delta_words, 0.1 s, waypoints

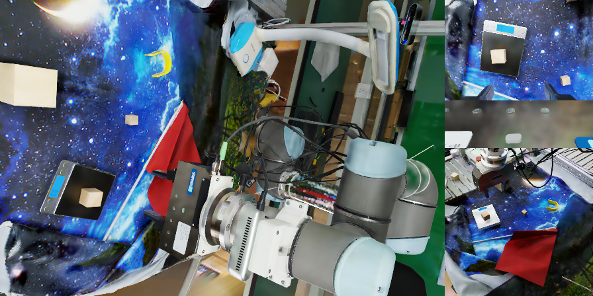R 316 402 -256, -4 100 -1, 39 3 92, 65. Camera 581, 75 58 -32, 61 -79 0

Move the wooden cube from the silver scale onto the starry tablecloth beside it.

R left 11 down 13 near 10 tipaway 0 open 1
